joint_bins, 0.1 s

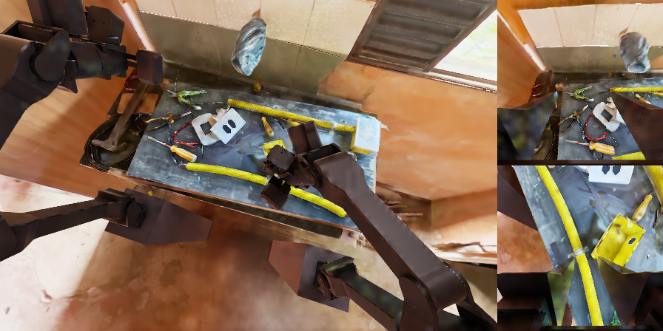R joints 36 81 55 -44 -13 -32, 222 -90 88, 13 38 -92, 94 -33 0, 37. L joints 1 70 75 -46 0 1, 350 302 273, 76 1 -65, 0 -100 -1, 86. Camera 37 -59 645, 32 10 -94, 28 -96 0

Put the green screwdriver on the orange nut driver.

103 118 121 119 121 107 109 128 128 128 128 128 128 255
